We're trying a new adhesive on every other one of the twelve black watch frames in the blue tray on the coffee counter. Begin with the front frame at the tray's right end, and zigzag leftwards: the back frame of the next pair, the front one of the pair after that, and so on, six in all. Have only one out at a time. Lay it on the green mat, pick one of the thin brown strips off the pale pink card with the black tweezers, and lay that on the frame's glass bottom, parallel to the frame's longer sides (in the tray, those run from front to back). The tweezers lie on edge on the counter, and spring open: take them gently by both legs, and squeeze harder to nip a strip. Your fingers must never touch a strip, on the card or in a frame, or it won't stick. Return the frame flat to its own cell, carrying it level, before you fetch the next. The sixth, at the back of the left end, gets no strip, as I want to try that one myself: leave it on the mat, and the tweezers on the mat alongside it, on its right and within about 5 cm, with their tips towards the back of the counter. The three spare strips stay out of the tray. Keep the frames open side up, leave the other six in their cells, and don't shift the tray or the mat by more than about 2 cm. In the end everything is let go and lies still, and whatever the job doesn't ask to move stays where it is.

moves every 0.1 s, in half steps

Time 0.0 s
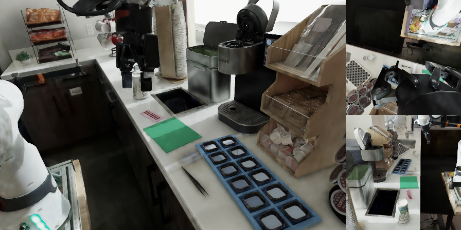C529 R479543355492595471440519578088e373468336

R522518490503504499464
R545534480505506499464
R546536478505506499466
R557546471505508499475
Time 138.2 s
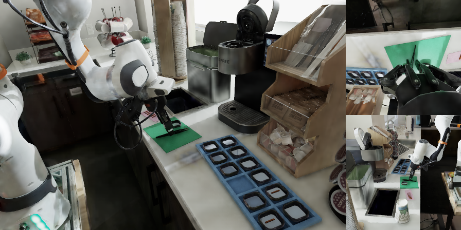C529 R490610417528596509467501594028e417466360

R504512512
R504510512
R506510513
R506510510
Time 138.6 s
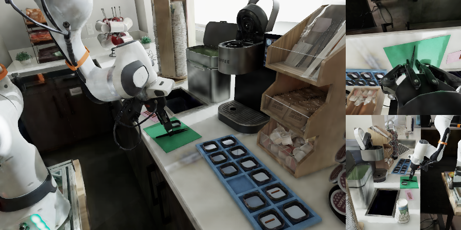C529 R490610417528596509468500595028e418466360

R507508509
R506506506
R503502502
hold
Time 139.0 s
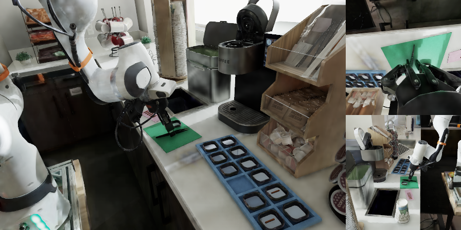C529 R491612418527596510469499595028e420467361

hold
R498496499
R498496499
R498496499
R498496499
R498496499
R498496499
R498496499
R498496499498498499481
R498496499498498499481
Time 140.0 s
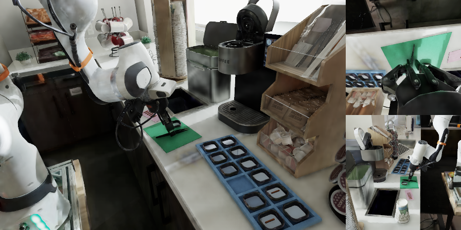C529 R491612419527596510469499595026e420467361

R497498498498498499483
R497500498498498499492
R497500498
R497500498
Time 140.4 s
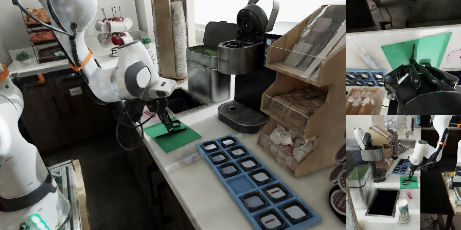C529 R491611419528596510468500595009e420467361

R497500498
R497500498
hold
hold
hold
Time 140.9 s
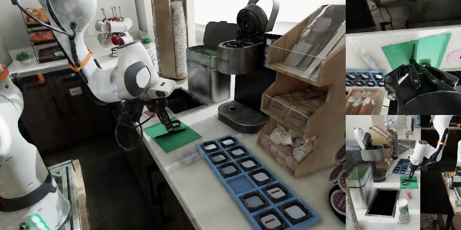C529 R491611418528596510468500595009e419466361

R500476500
R500450500
R497436501
R493428500499496502500
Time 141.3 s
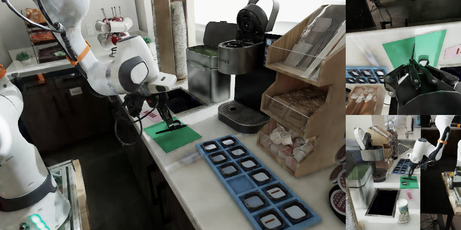C529 R492606419528595510470499595009e415465359

R474442512496490507500
R461456523496486511500
R445476542493478519500
R437490555491474523500
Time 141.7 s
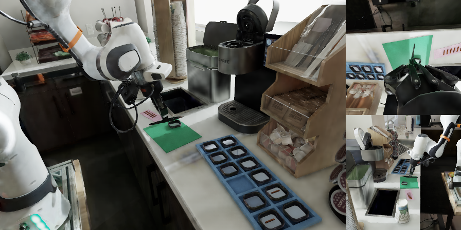C529 R487599422524597509465500594009e406464357

R447498554491476523500
R450500561491474523500
R447502566492472525500
R445506572491472527500
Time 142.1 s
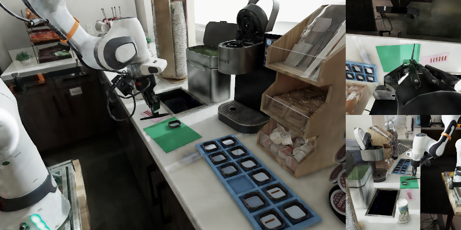C529 R476598430513599505453502588009e405464357

R441510579488472528500
R443514580488472528500
R451516574490476524500
R460520567493478524500
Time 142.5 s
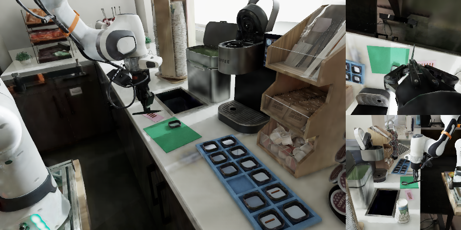C529 R468597438504600499443503582009e408464361

R468522558494482522500
R472524551495484520500
R480520542497488517500
R483522536498490515500
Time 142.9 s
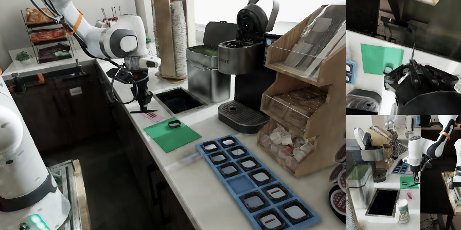C529 R464599443500600495438503578009e411465365

R485524533499492513500
R486524531499492513500
R488522528500494512500
R493524524500494512500
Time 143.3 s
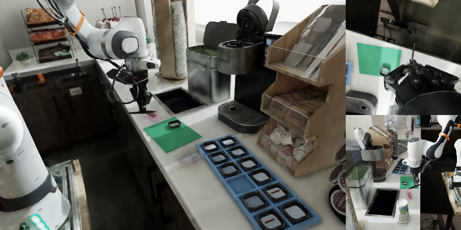C529 R462601445497600494436503577009e413466367

R495526520501496510500
R496524519501496510500
R498522520502496508500
R499520521502496508500
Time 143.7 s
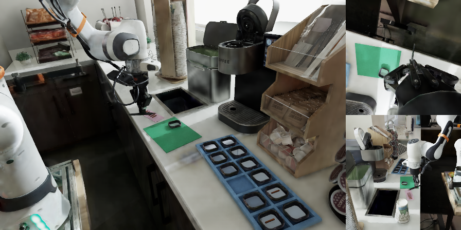C529 R462602445496600493436503577009e414467368

R499518521503496507500
R500516519503496507500
R500514519503496507500
R500514519503496507500
R502514520503496507500
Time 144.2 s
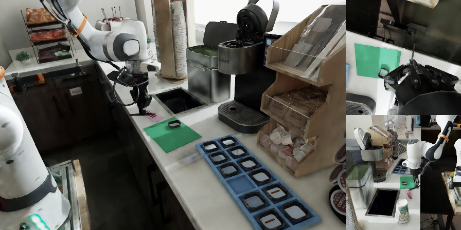C529 R462603445496600493436503576009e415467368

R502514520503496507500
R500512519503498507500
R501510514
R501506510
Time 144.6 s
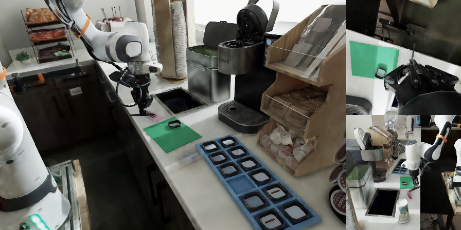C529 R462605447493600494435500576009e417468370

hold
hold
R501496498
R499496497
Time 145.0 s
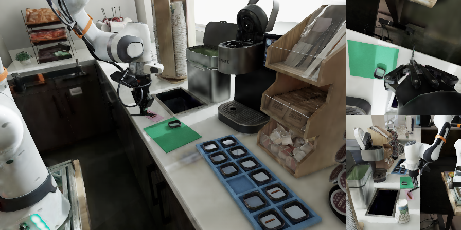C529 R462605447493600494435500576009e417468371

R498496496
R498496496
R499496497
R499496497
R499496497
R499496497
R498498496
R499500495
R499502495
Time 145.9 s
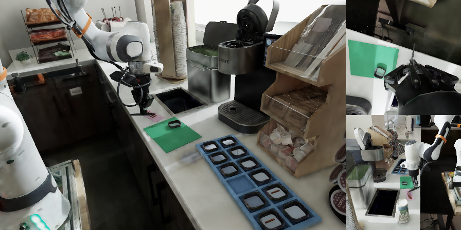C529 R462604447493600494435500576009e417468370

R498502496
hold
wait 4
R502504501
R502510504
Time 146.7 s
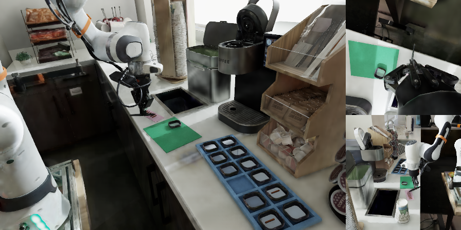C529 R462605447493600494435500576009e417468370

R503512502
R503512502
R503514502
R502514504
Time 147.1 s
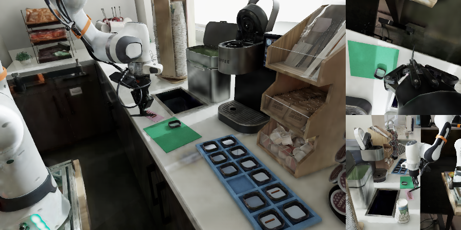C529 R462605447493600495435500576009e417468370

R502512504
R504512505
R504512505
R504512505
R504510505
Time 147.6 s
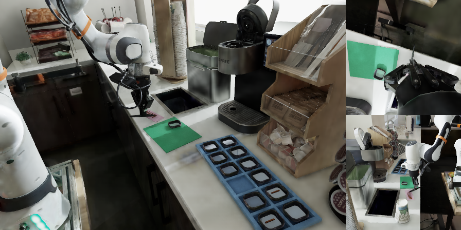C529 R462606447493600495435499576009e417468371

R504508505
R504504505
R506500506
R505498503
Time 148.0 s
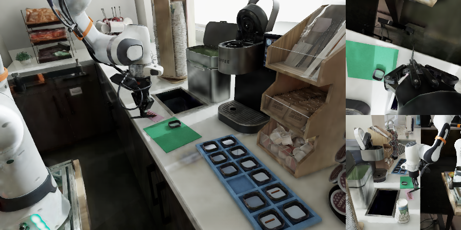C529 R462607447492600495435499576009e418468371

R504498500
hold
hold
hold
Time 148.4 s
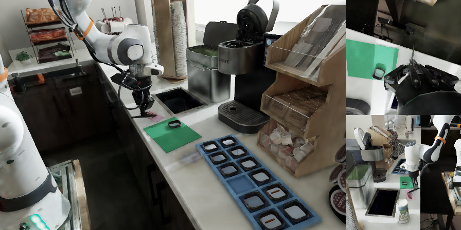C529 R462607448493600495435499576009e418469372

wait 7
R497502498
R497502498
R497502498
R497500498
R498500499
R497502498
R497502498
R497502498500500500491
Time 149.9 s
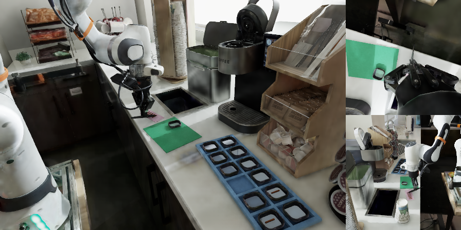C529 R462607447493600494435500576008e418469372

R497502498500500500491
R498500499500500500493
R498500499500500500494
R498500499500500500494
R498500499500500500494
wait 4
R498484499
R498468499
